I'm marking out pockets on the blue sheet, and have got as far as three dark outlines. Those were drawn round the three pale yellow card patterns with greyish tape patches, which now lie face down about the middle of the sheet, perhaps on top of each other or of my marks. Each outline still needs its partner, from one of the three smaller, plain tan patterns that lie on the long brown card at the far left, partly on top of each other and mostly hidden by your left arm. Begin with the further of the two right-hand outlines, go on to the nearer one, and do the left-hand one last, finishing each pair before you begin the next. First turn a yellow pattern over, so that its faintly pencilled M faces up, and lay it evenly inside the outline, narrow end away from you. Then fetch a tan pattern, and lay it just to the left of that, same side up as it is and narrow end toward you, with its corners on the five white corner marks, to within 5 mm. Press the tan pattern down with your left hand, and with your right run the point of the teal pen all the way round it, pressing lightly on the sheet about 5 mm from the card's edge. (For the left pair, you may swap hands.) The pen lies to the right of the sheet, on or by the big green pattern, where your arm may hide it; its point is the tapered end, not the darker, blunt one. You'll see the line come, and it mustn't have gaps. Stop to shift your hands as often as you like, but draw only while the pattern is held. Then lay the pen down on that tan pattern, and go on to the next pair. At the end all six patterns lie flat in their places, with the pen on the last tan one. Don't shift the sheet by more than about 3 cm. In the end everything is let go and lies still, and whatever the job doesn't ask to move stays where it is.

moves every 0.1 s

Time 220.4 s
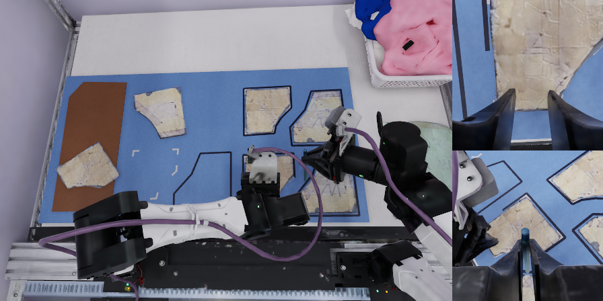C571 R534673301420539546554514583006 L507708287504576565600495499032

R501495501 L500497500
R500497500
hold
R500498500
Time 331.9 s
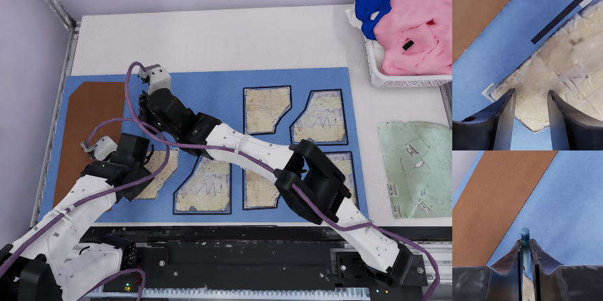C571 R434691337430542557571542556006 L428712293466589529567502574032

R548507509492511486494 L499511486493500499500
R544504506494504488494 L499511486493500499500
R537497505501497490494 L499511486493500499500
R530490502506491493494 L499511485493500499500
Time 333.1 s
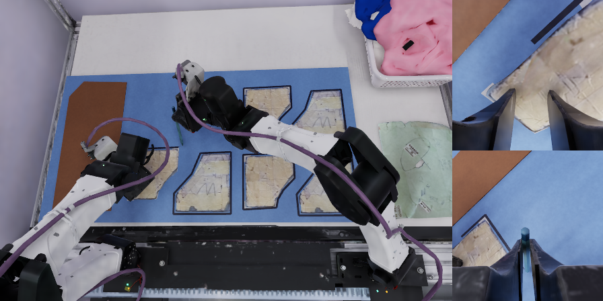C571 R456689335417537542553532578006 L428712293466589529567502574032

R496483469509488503494 L499511486493500499500
R494486468507490502494 L499511486493500499500
R493489467506492502494 L500511485493500499500
R499491471504497501494 L500511485493500499500
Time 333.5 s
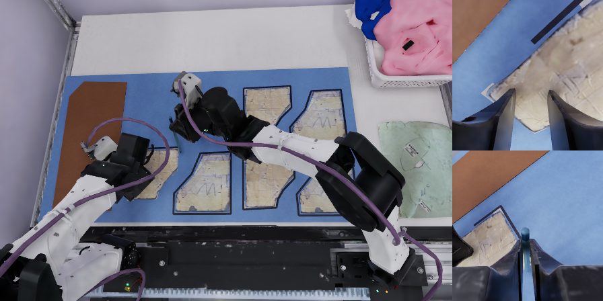C571 R455689328413533536546530584006 L428712293466589529567502574032

R504493474503501501494 L499511485493500499500
R507494476502503501494 L499511486493500499500
R508494477501505501494 L500511486494500499500
R509495477499506500494 L500511486493500499500
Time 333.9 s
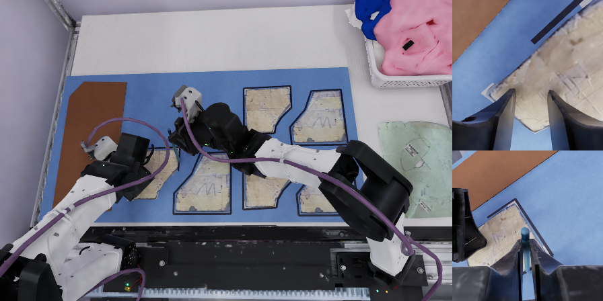C571 R455688320411530536544529585006 L428712293466589529567502574032

R509497477499506500494 L499511486493500499500
R506500480498506499494 L499511485493500499500
R502503485498506498494 L499511485493500499500
R502490489499503499494 L499508489495500500500
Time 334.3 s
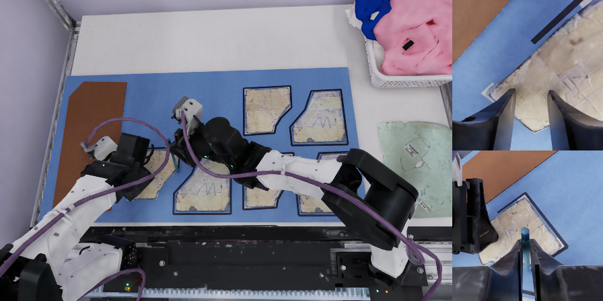C571 R454689313412529537545530584006 L428712293466589529567502574032

R504477491499500499494 L499506493497500500500
R514460492 L501492501505500498500
R522443491 L503479509513500496500
R523436489508504500494 L504471512518500495500
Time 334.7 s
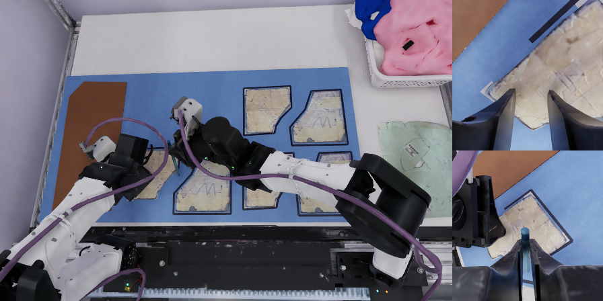C571 R456681311412530537545531584006 L428710294467588533567497574032

R522440487516506499494 L503467514520500494500
R518460486522509496494 L501478509514500496500
R515480485524511491494 L500490504507500498500
R510489489526513490494 L500498501
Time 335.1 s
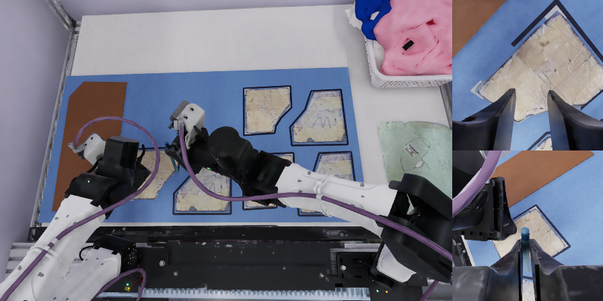C571 R459669304413524544548516586006 L429704297471584546567484572032

R508484494529515491494
R504476498531515494494
R500470499532515495494
R491473499532515495494 L493492509499501499520
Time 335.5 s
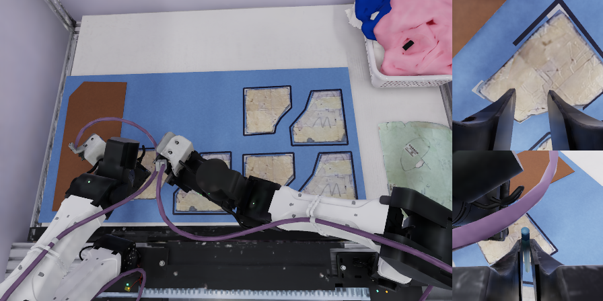C571 R456667299418517555554491584006 L429705296471584545567484572035

R482481499532515494494 L486484518498503497520
R471492502527513494494 L483478530495505496514
R465495505522510494494 L486473538494509495500
R463491508518509496494 L491474541493514494500
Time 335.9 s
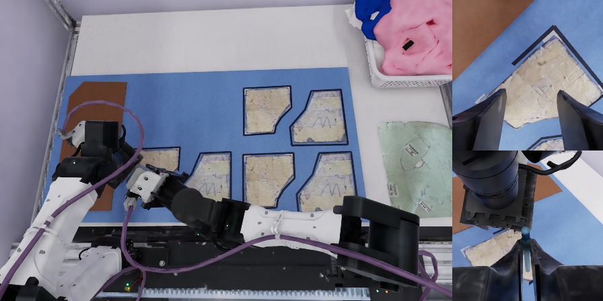C571 R445670295421509561556468576006 L424700304474588540566486574052

R476484509513507499494 L496482528495513495500
R475487509509505500494 L498487524495513496500
R473495509506503500494 L502490521494514496500
R463500507504501500494 L501489527492514496500
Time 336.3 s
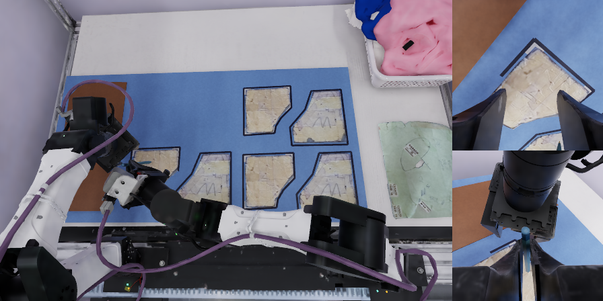C571 R435670298423504563557462572006 L423697311483592536573488567052

R471503505503501499494 L499489524494511496500
R472509504500499498494 L503494518494512497500
R470511504498497497494 L506499513494513498500
R462513506497496498494 L509502514493514498500
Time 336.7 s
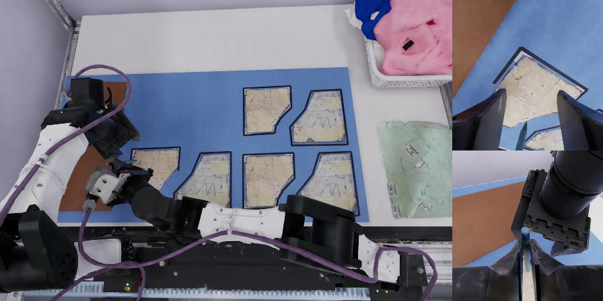C571 R425673299422503562557462573006 L423696316489595530579490561052

R471514505497496497494 L508501513495512499500
R477521505495496496494 L514506508495513500500
R482523507495497496494 L519510503495513501500
R482518510495497499494 L523514502495514501500
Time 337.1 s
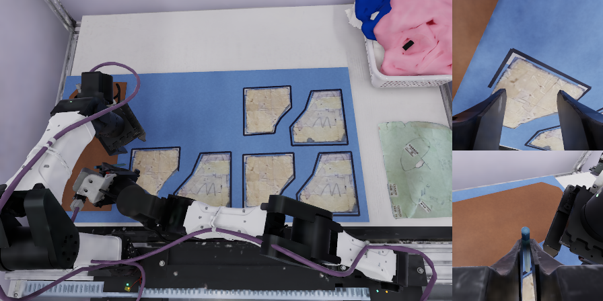C571 R417679299419506558552463577006 L426700318492597524585494553052

R486514511496498499494 L518513503496511501500
R494510509496499498494 L512511502498508501500
R497502506 L509509501500506501500
R499495504 L508509501500505501500
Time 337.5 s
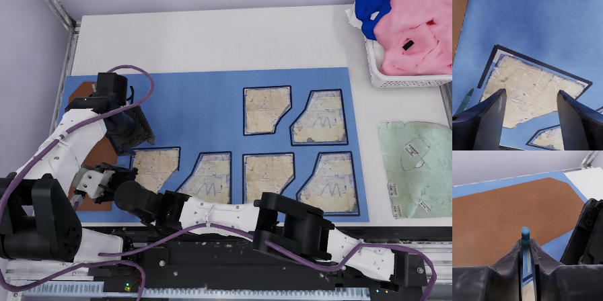C571 R414684301418509556550465579006 L430703317493597521588496547052

R499493504 L507510499500505501500
R500494505 L505510500500504501500
R500494505 L504510500500503501500
R500495505 L504510500500503501500
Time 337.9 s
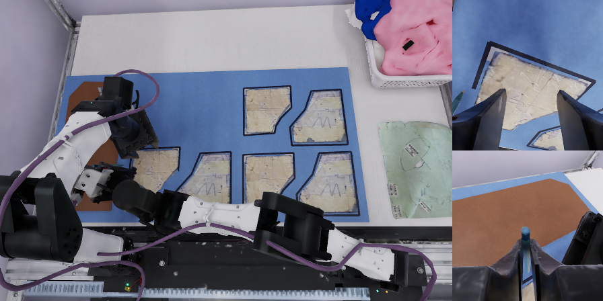C571 R414683301418509556550465579006 L431705315494598520589497545052

R501497504 L505509501500503501500
R502500503 L503507502501503501500
R501501501 L502505503
R501500500 L500503503
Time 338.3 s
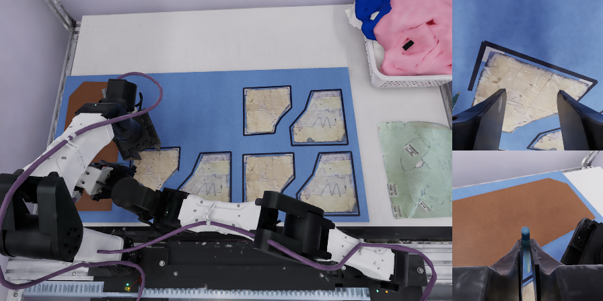C571 R414683302418510556550466579006 L432707315494598520590497543052

L500502503
L500502503
L500502503
L500502502
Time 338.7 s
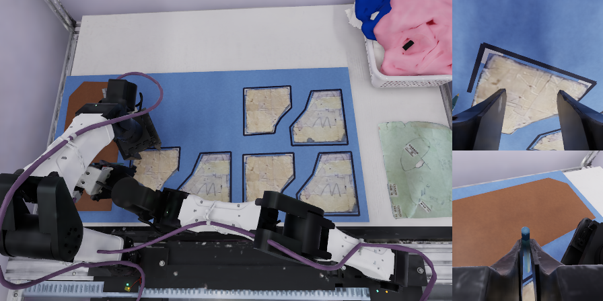C571 R414683302418510556550466579006 L432707315494598521590496543052

L500502502
hold
hold
hold
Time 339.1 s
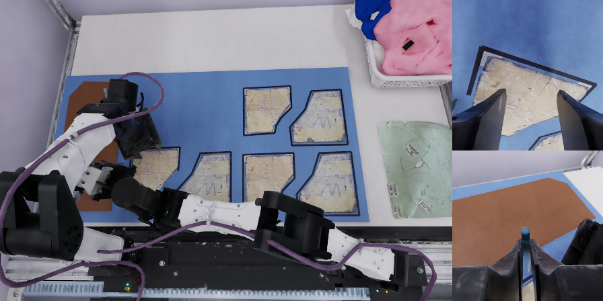C571 R414683302418510556550466579006 L432707316493598521591497542052

hold
hold
R498507495502501498494 L500507497496500501500
R496516491503501495494 L499515494493500501500
R496515492503502495494 L499518493492500501500
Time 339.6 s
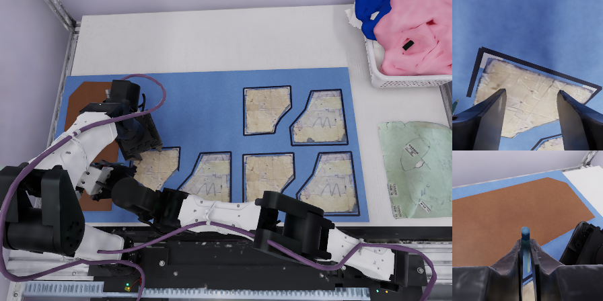C571 R414683302419511557551465579006 L432710315493598517591500542052

R497515495502501495494 L499516494492499501500
R497510496502501496494 L499509496496499500500
R498504499502501497494 L499505497497499500500
R499503501502501497494 L499506496497499500500
